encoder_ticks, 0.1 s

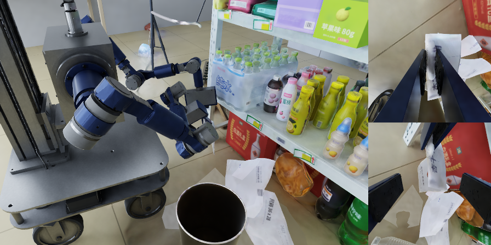R joints -45 97 15 -82 4 78 4, 465 22 300, 66 20 -73, 74 -34 58, 79. L joints -123 -115 117 -67 -1 96 -101, 511 90 276, 10 -19 -98, 90 -41 17, 10. Camera 6 -865 998, 31 76 -56, 93 -38 0
1533,3148,2222,1113,2095,2936,2098,79,653,740,3375,1285,2032,3140,902,10

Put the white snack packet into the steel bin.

1531,3154,2226,1149,2093,2906,2091,75,655,741,3375,1285,2032,3140,904,0
